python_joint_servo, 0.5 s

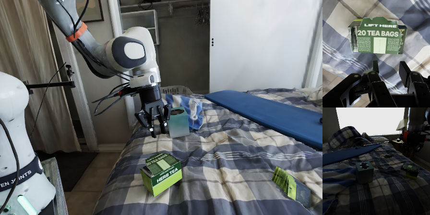R joints 31 -8 -42 -151 -31 143 107, 410 -105 286, -1 -22 -97, 100 -2 0, 36. Camera 125 -553 576, 53 77 -35, 81 -59 -8
arm.servo_j([0.536, -0.147, -0.728, -2.642, -0.544, 2.491, 1.864])
arm.gripper.move(0.036)

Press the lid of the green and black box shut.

arm.servo_j([0.561, -0.192, -0.753, -2.664, -0.571, 2.472, 1.893])
